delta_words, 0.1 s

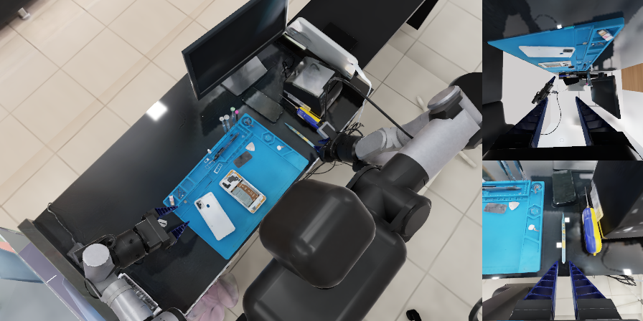R 272 1274 475, -47 77 42, 66 0 75, 24. L -188 1174 201, 69 48 55, -62 0 78, 58. Camera 1313, 0 95 31, 100 0 0

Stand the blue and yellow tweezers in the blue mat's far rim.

R down 3 tipaway 0 open 1 L right 0 tipaway 0
